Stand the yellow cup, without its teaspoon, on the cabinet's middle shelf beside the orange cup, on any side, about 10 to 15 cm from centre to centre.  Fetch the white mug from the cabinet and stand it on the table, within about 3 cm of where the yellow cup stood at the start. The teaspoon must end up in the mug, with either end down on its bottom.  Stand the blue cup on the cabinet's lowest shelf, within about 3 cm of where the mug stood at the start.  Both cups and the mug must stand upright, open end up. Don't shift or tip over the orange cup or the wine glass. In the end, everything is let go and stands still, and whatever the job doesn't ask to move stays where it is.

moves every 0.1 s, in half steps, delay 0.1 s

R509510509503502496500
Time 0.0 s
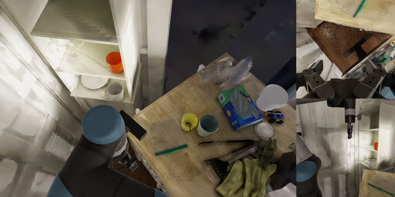C563 R478665281498600499573501432085

R517522516504506491500
R538548532510512481500
R551566545513516473500
R569588561518522466500
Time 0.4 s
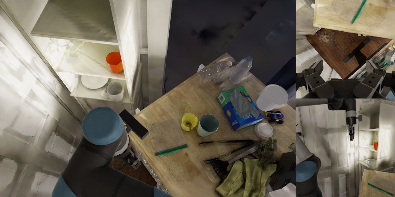C563 R482670285506600504570498428085

R575598569518526461500
R582606572521528459500
R582606572520526457500
R581606570521526459500
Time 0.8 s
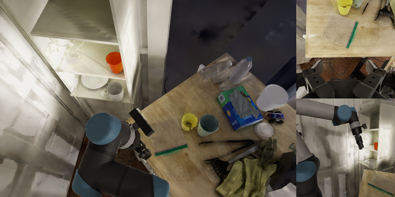C563 R497686298532594514556493417085

R581606570519526458500
R580604568519526460500
R580606568519526458500
R578606569520526457500
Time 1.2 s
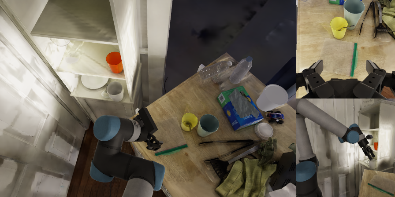C563 R513705312559579518539492408085

R578606569520526457500
R571596560519524463500
R563584555516522466500
R543560538510516476500
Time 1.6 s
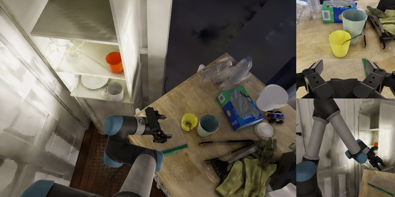C563 R527722325580558516522497402085

R529544528508510485500
R510520510503504494500
R504510503
R499502498
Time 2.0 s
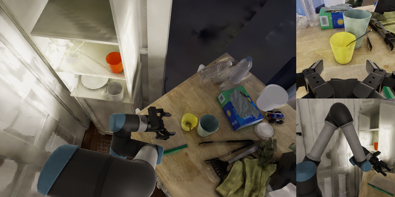C563 R532729330586550514515500401085

R499504498
R499504498
R499504498
R499504498
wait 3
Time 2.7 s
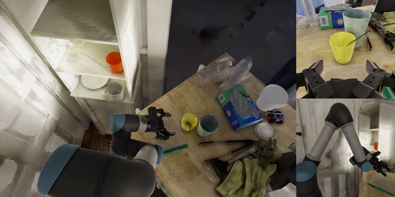C563 R532729330586550513515500401085

hold
R508506502
R517512507
R542526514
R560534518
R576538518
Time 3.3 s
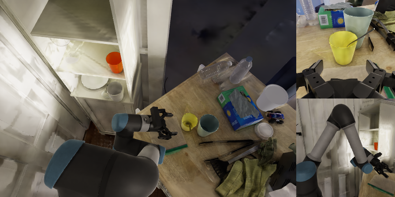C563 R536733331586550513515500401085

R579534517
R568526513
R556518511
R540512508
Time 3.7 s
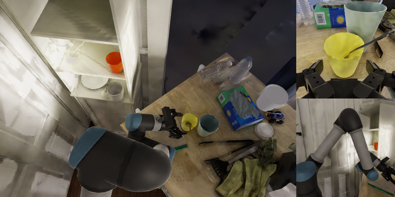C563 R549739334586550513515500401085

R535510506
R521504505500500500460
R511500503500500500460
R505498502500500500460
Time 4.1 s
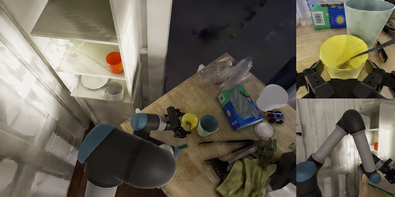C563 R554740334586550513515499401075

R505496502502500499460
R504498503500500500460
R503498501500500500460
R502500499500500500460
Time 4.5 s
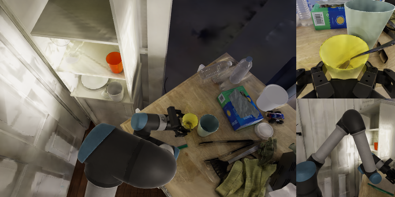C563 R554740335586550513516499401065

hold
hold
hold
hold
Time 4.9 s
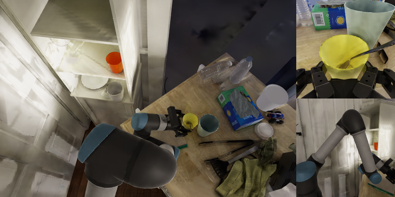C563 R554740335586550513516500401065

R494486501
R489472501
R471448504
R454436507
R424424518500492500490
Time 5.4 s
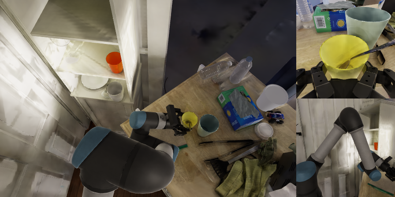C563 R551735335586550513515499401065

R403424527500486500490
R383426535500480500490
R376430539502478499490
R373432543502476499490
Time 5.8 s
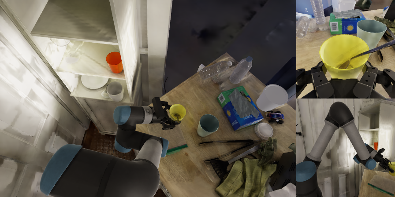C563 R534721340584550520524499403065

R373432543502476499490
R371430544500476500490
R371430544501478502490
R372430546503478501490
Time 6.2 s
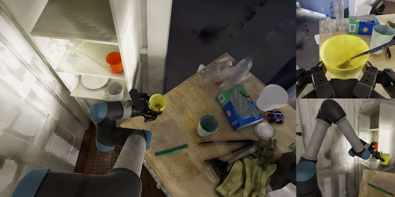C563 R511710348580550533539499408065

R372432546503480501490
R371436547502478499490
R369438547502478499490
R367442548502476499490
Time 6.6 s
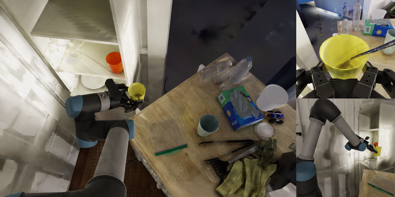C563 R488699356575551543551499414065

R365446549502476499490
R364454550500474500490
R362462551500472500490
R359476555500470500490
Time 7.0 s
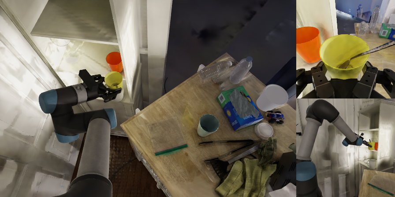C563 R464690365567550555564499423065

R359486555500470500490
R373496559500472500490
R388500562500474500490
R425506572500482500490
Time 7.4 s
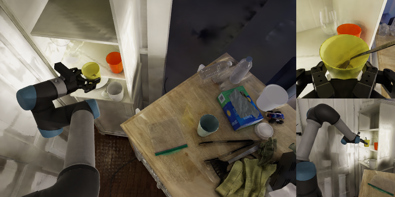C563 R440687376556550566576499436065

R451510578500488500490
R490516587
R511520592
R522516575
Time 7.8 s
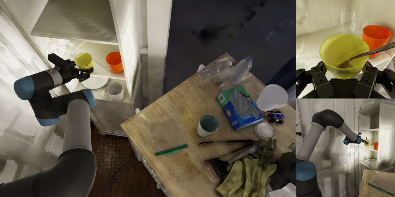C563 R433689390551550570581499441065

R517512552
R509506525
R504504512
hold
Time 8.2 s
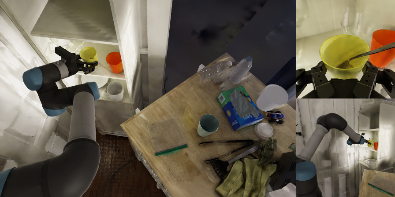C563 R436691399551550570581500441065

hold
R501510502
R502516504
R503522505
R503524505
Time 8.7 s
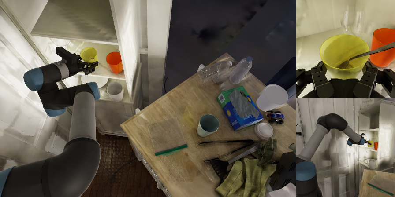C563 R436693399551550570581499441065

R502516504500500500520
R501508502500500500520
R500502500500500500520
R500502500500500500513
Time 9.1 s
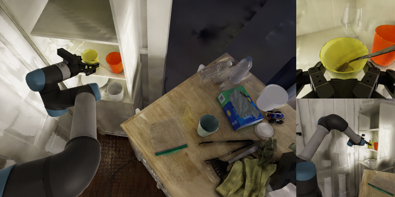C563 R436695400551550570581499441077

hold
hold
hold
R492496489
R483490477
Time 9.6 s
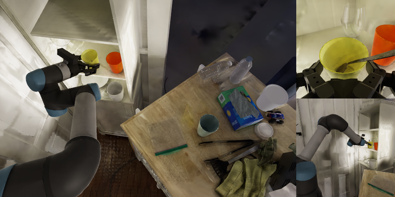C563 R436695400551550570581499441085

R466476453
R453464437
R454470427
R465482430
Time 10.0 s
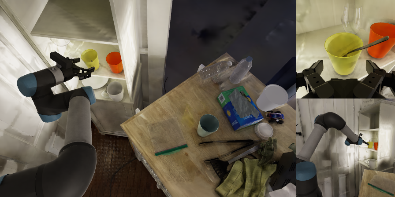C563 R431692392551550570581499441085

R489512433498496501500
R505532434496492500500
R525568432493488499500
R535590429493486499500
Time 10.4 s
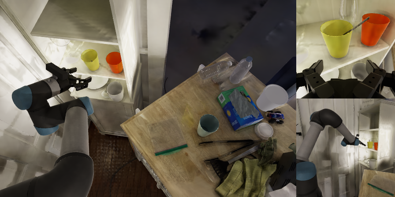C563 R429697380549552570583498444085

R539614445493486499473
R535624463493486499473
R526620489493488499460
R520610499493488499467
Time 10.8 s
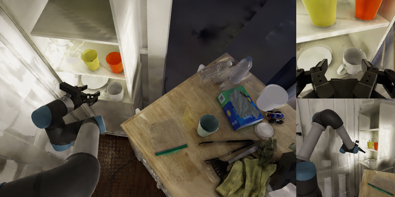C563 R436718371543555571587495451062

R512578505495492498470
R508556502497494499484
R504524503500498500492
R503510501
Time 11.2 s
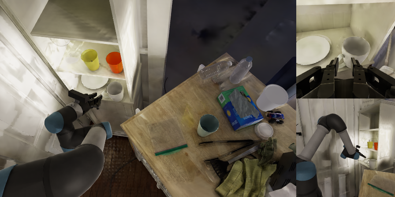C563 R438732371540557572590493456026

hold
hold
R506500515
R511500528
R523502560
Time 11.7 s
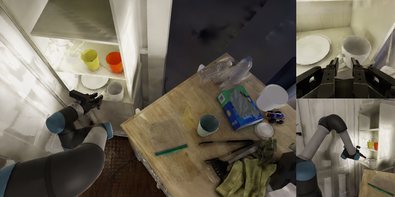C563 R439733373539557572590493456026

R533504582
R537510587
R535514574
R526524549
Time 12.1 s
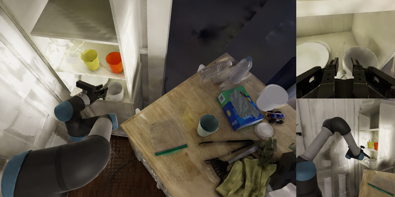C563 R444734386539557572590493456026

R519532535
R511536521
R509534518
R505520509500500500474
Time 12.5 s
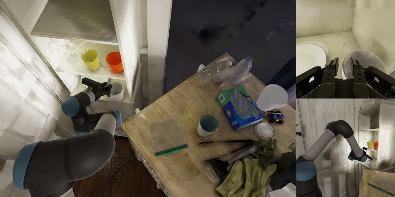C563 R448740392540557572590493456026

R502508504500500500474
R499498503500500500476
R499496503500500500491
R499496503500500500491
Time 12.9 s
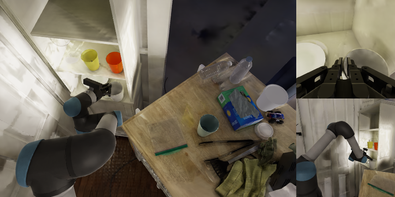C563 R448742393540557572590493456009

R500498500500500500491
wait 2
R498484496
R497470490
R489456472
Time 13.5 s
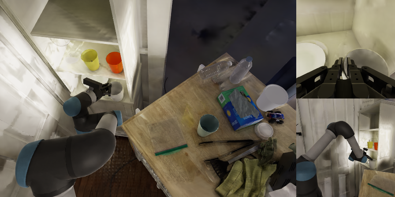C563 R448740393540557572590493456009

R483452455
R487444434500496500491
R496440425500490500491
R509430416500486500491
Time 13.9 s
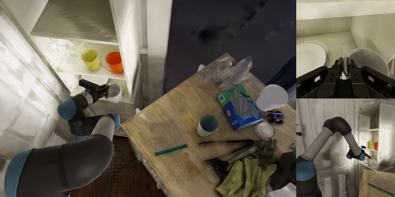C563 R447732384539558572590493458009

R518424415502484499491
R542430421502480499491
R557438429503474501491
R589452437501472502491
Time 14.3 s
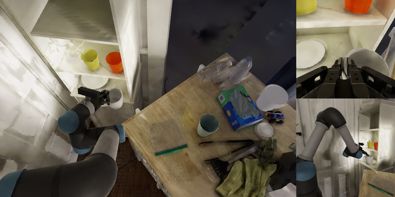C563 R451720369530558576595492468009

R608458440500474500491
R627470448502478499491
R629476453502480499491
R635486460502482499491
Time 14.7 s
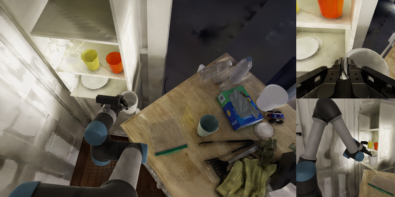C563 R471714359517558580598493484009

R637488463500482500491
R636494466502480499491
R635494469502478499491
R637498468502478499491
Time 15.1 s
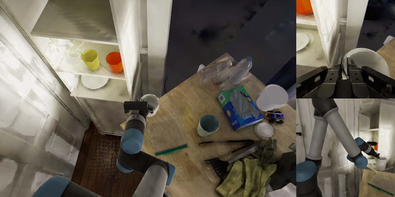C563 R497713352507558581600493496009

R637496468500478500491
R633502465500478500491
R633502465500478500491
R614516464502486499491
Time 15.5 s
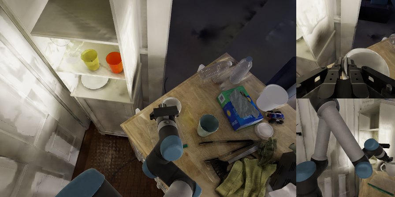C563 R522713346495558582599493511009

R597526462502492499491
R563530469
R542524477
R516514492
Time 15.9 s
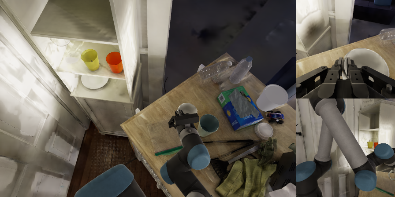C563 R538717340491557582598493516009

R507508496
hold
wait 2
R499510498
R501518497
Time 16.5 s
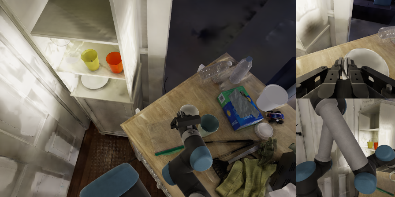C563 R540719339491557582598493516009

R503526496
R505526497
R504516498500500500517
R501506497500500500517
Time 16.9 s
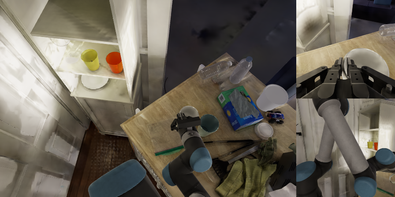C563 R540723339491557582598493516009

R499500498500500500517
R499500498500500500507
hold
hold
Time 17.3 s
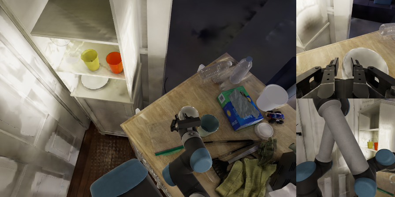C563 R540723339491557582598493516026

R499486494
R498474488
R500460475
R503458464
R508468439
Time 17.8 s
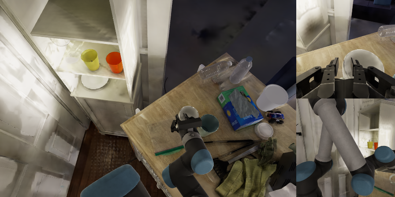C563 R540718336491557582598493516026

R511480424
R521480403
R530470395499500503500
R536468406
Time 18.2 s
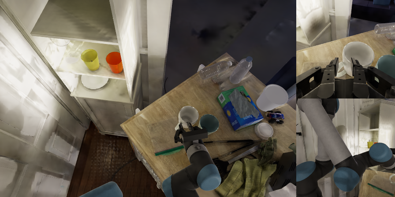C563 R543713321491557582599493516026

R536472427500500504500
R546496450500500504516
R561512461498500505516
R585544477497500504537
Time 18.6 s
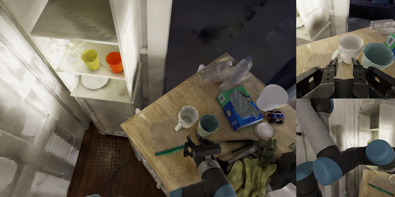C563 R551710308489557581599496516033

R600562487498500505525
R598572500500500504535
R586566504500500504523
R560550506499500503519
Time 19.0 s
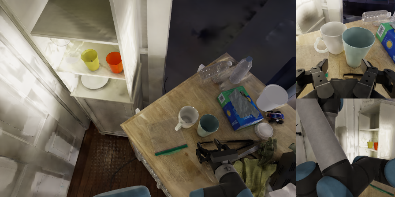C563 R567721306487557581599499516072

R543536504498502501507
R520516503500502500506
R507508501
R503502501
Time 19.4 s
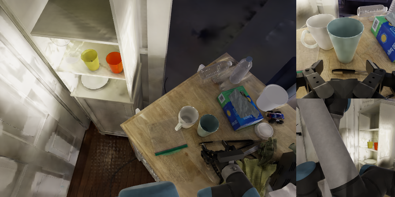C563 R574726307488557581599500515085

hold
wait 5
R498504510
R497510520
R493520542
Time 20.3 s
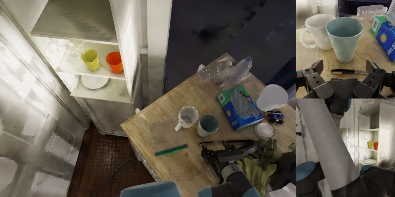C563 R575727308488557581599500515085

R490528558
R486534571
R487534573
R487528561
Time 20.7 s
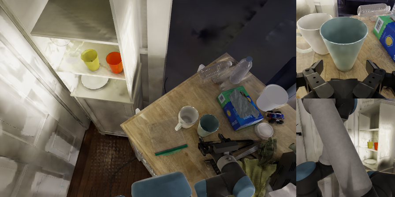C563 R573732318488557581599500515085

R490522549
R491516534
R494514531
R494508519500498500460
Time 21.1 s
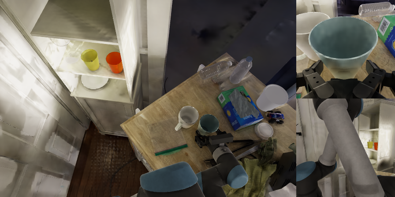C563 R572736326488557581599500515085

R496504509500498500460
R496500502500498500460
R496500502500500500460
R496500502500500500460
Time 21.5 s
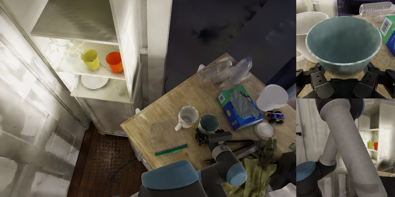C563 R572737328488557581599500515070

R496500502500500500460
hold
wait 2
R503486496
R505472493
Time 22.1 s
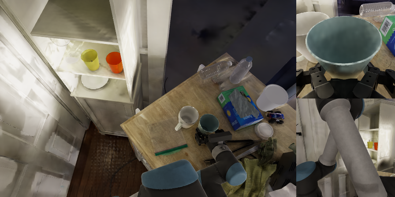C563 R571737328488557581599500515070

R514452479
R520442469
R510428463500504500490
R492422464500508500490
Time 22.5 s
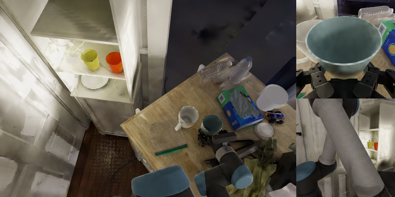C563 R573729324487557581599501515070

R458408464499514498490
R435400462501518497490
R418396465501522497490
R415398468502524499490
